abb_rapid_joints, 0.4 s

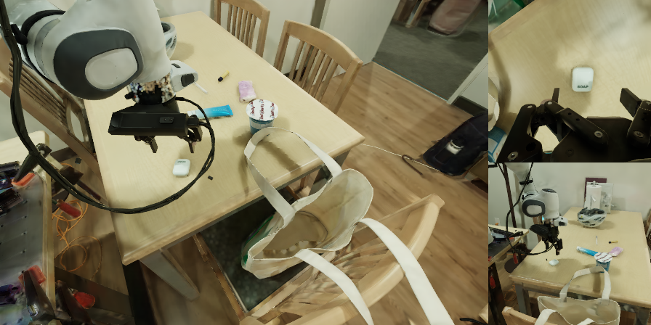R joints -11 22 13 -147 -22 168 -36, 430 56 88, -1 0 -100, -87 50 1, 88. Camera 391 -362 515, 31 54 -78, 87 -50 0
MoveAbsJ [-10.6,22.4,13.4,-146.8,-22.2,167.6,-35.6], vmax, fine, tool0;
g_MoveTo 88.0;

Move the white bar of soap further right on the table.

Stop;
